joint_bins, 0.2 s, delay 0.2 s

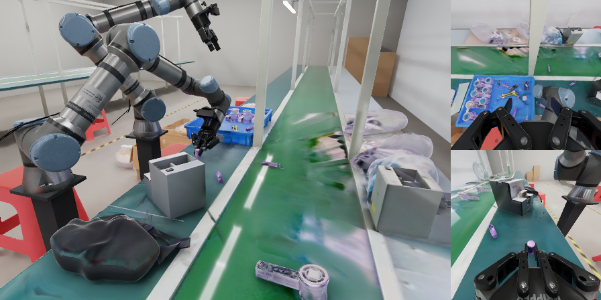R joints -26 -137 -73 -115 74 169, 403 58 50, -8 -83 -56, -99 10 0, 18. L joints -43 -52 -110 -85 69 41, 372 363 440, 50 2 -86, 3 -100 -1, 88. Camera 835 -917 477, -29 89 -36, 95 31 1

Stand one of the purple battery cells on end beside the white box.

127 131 121 132 127 127 0 128 128 128 128 128 128 255
